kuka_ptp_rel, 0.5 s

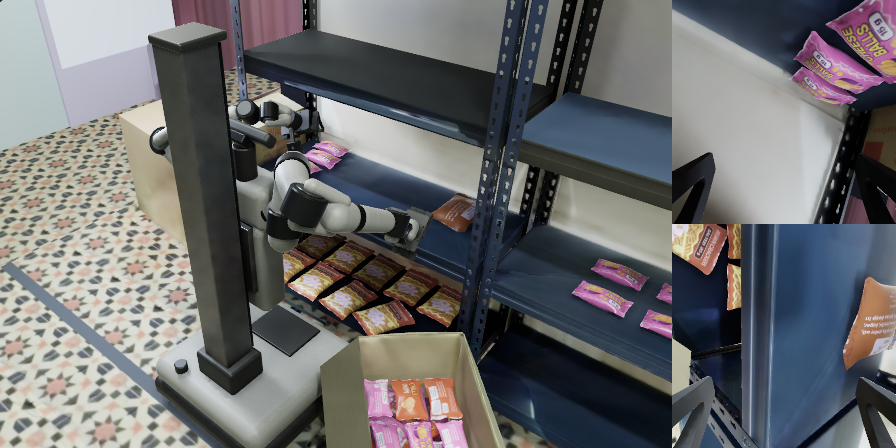R joints -74 129 -89 -132 -10 -18 -18, 275 -358 629, 67 17 -73, 73 8 68, 88. L joints 50 108 120 -141 8 -5 -77, 393 148 755, 77 1 -64, -32 87 -37, 89. Camera -892 -1052 1592, 63 53 -56, 65 -76 0

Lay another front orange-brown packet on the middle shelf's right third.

R: PTP_REL {A1 4.66, A2 -14.56, A3 -18.52, A4 0.77, A5 -6.91, A6 20.88, A7 10.89}
R: GRIP(90.0)
